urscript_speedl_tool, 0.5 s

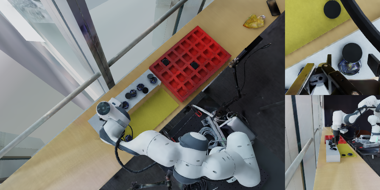R -179 1344 236, 0 100 4, -98 1 -22, 66. Camera 1466, 1 96 28, 100 -1 0

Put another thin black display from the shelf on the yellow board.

speedl(in_tool([-0.011, 0.006, 0.023, 0.00, 0.00, 0.00]), a=5)
rq_move(63)
